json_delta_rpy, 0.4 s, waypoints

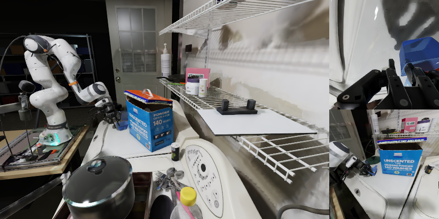R 429 -97 38, 37 -50 -78, 90 39 17, 20. Camera 610 -1129 539, 15 92 -35, 99 -16 0

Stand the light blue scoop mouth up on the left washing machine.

{"arm": {"position": {"x": 0.7, "y": 2.5, "z": 10.3}, "rotation": {"roll": -0.5, "pitch": 0.0, "yaw": 0.0}, "grip": 0.40}}
